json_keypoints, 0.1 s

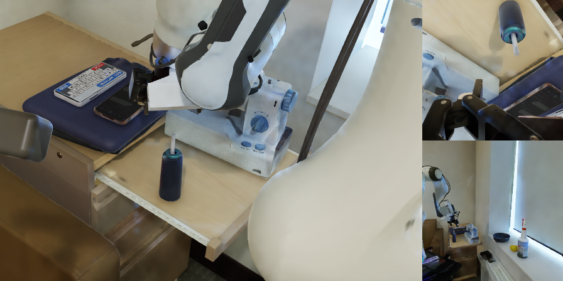R 521 151 157, 36 2 -93, -7 100 -1, 85. Camera -292 226 735, 77 -15 -62, -10 -99 11
{"arm": {"points": [478.1, 148.1, 268.7, 524.8, 98.4, 157.1, 517.1, 202.7, 156.3]}}

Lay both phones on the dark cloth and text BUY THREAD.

{"arm": {"points": [464.8, 142.8, 271.6, 512.3, 95.9, 159.0, 498.2, 199.5, 158.5]}}
